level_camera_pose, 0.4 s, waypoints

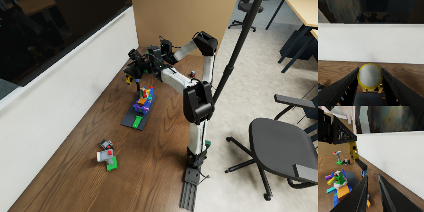R -102 532 775, -84 0 -54, -54 -9 84, 23. L -171 463 622, -93 23 27, 28 0 96, 45. Camera 782, 0 79 62, 100 0 0
R475633444416500446446491584023 L457616405407523527528500596045

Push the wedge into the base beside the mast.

L457615407406524526528506596034
